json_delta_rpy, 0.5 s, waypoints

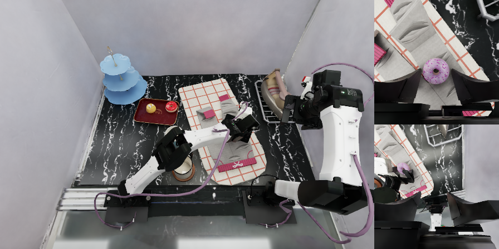R 230 -361 249, 39 -10 -92, -24 -97 0, 76. L 308 -188 47, 65 -26 -71, -39 -92 -3, 85. Camera -124 33 850, 51 2 -86, 0 -100 -3

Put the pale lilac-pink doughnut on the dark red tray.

{"right": {"position": {"x": -0.2, "y": -0.1, "z": -0.3}, "rotation": {"roll": 0.0, "pitch": -0.1, "yaw": 0.0}}, "left": {"position": {"x": -0.6, "y": 0.8, "z": 3.9}, "rotation": {"roll": 0.2, "pitch": 0.1, "yaw": 0.5}, "grip": 0.59}}
